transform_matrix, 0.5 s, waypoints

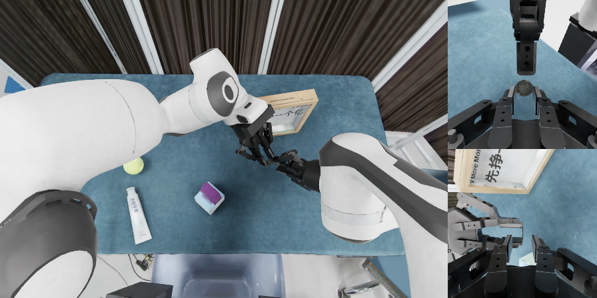R 458 -146 202, 40 57 -71, -41 -58 -70, 28. L 487 -107 179, -43 -57 -71, -81 59 1, 23. Camera 222 -7 835, 39 3 -92, 10 -99 1
right matrix: 0.819 -0.407 0.404 0.458 -0.574 -0.585 0.573 -0.146 0.003 -0.701 -0.713 0.202; gripper: 0.028
left matrix: -0.407 -0.808 -0.425 0.487 -0.577 0.589 -0.566 -0.107 0.708 0.015 -0.706 0.179; gripper: 0.023

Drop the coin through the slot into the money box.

right matrix: 0.814 -0.410 0.411 0.465 -0.580 -0.576 0.576 -0.136 0.001 -0.708 -0.706 0.190
left matrix: -0.410 -0.809 -0.422 0.485 -0.581 0.588 -0.562 -0.107 0.703 0.015 -0.711 0.179; gripper: 0.000
